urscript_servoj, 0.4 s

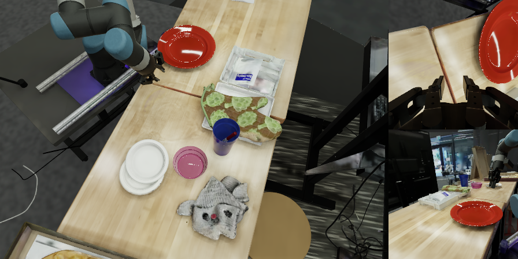R joints -215 -113 126 -86 -70 136, 326 43 103, -3 44 -90, -10 89 44, 30. Camera 858 -348 900, -30 34 -89, 75 67 0
servoj([-3.7461, -1.9745, 2.2070, -1.5073, -1.2132, 2.3774])
rq_move(164)

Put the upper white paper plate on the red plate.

servoj([-3.3989, -1.7906, 2.0878, -2.0488, -1.8472, 2.6873])
